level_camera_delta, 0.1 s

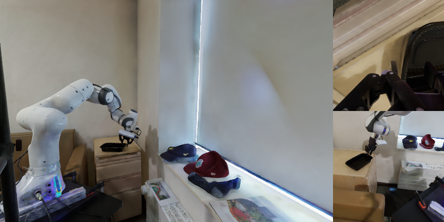R -374 503 1436, -30 93 20, -95 -31 5, 46. Camera 543, 0 13 99, 100 -1 0

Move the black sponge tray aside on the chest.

R499518512502502498499
